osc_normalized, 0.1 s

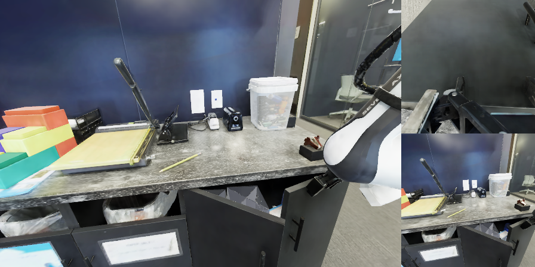R 673 -60 -60, 39 3 -92, -28 96 -9, 76. Camera 267 319 329, 93 -1 -37, -4 -100 -6

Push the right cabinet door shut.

[0.029, 0.008, -0.001, 0.020, -0.013, -0.031, -0.68]
